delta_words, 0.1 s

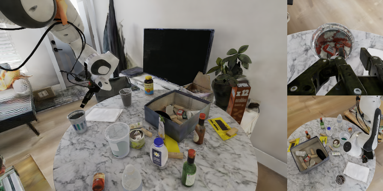R -381 416 699, -63 76 -15, -11 11 99, 32. Camera 578, -3 48 88, 100 6 0

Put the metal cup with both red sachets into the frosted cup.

R left 2 up 2 away 9 cw 2 close 1
